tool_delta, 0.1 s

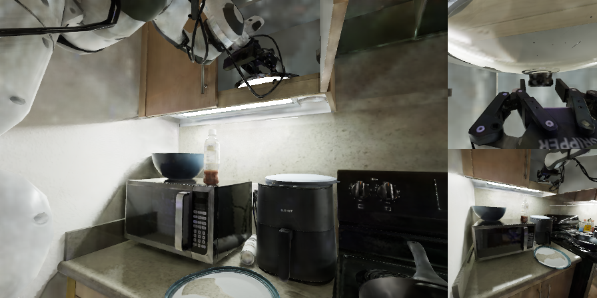R 171 -349 823, 66 44 61, -68 1 73, 54. Camera 359, 0 -7 100, 100 -1 0

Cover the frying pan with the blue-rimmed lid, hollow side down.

R500500500500500500504
